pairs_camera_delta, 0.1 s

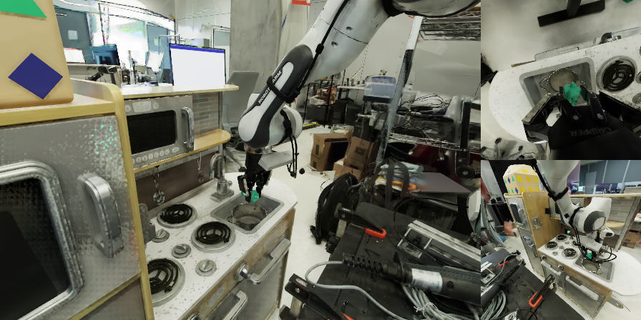R 44 125 796, -6 93 37, -74 21 -64, 42. Camera 552, 4 -93 -37

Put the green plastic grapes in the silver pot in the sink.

position x=+1 y=+3 z=+23 rotation rx=-0.3 ry=+0.3 rz=-0.9 grip=-40
